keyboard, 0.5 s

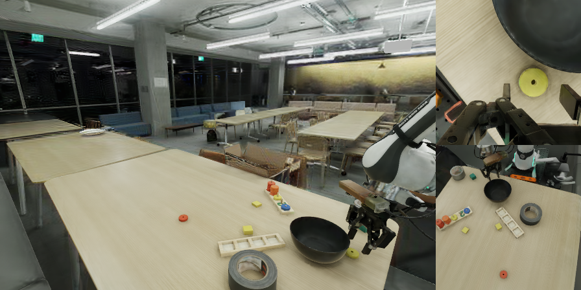R 421 467 543, -30 95 -4, -13 0 99, 56. Camera 508, 0 26 96, 100 1 0

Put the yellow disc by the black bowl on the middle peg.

> a6 f15 w2 x1
